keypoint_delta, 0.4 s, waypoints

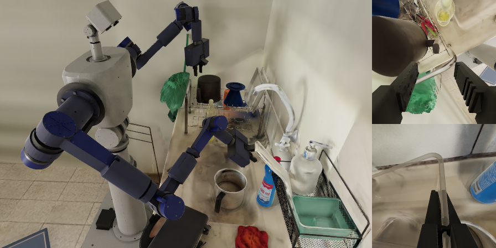R 300 720 776, 75 67 1, -11 14 -98, 0. L 62 467 1155, 7 99 7, -61 10 -79, 36. Camera 857, 0 56 83, 100 0 0

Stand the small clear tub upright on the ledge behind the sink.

R511502489513483501509491504 L500503501496501497501500504
